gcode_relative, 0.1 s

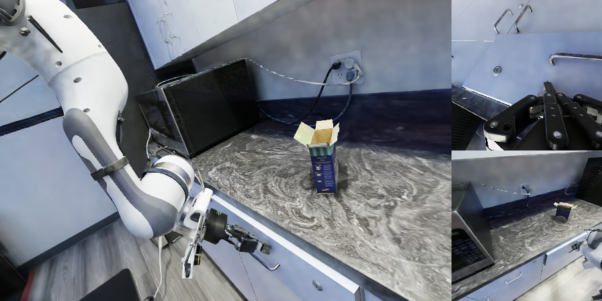R 483 -36 -72, 52 -56 -64, 39 83 -41, 0. Camera 270 -377 356, 46 81 -36, 77 -57 -30

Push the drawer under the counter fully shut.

G91 G1 X4.8 Y-0.1 Z1.0 A0.0 B0.0 C0.0 S0.3
